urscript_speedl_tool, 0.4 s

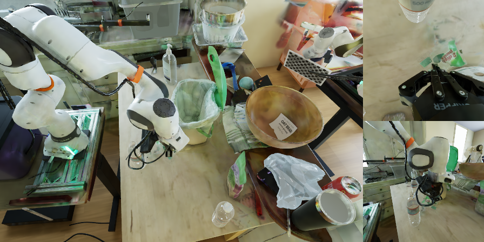R -50 811 454, 0 99 13, -1 -13 99, 5. Camera 880, 0 80 60, 100 0 0

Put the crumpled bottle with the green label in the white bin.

speedl(in_tool([0.035, 0.057, -0.225, 0.03, -0.05, 0.16]), a=5)
rq_move(255)
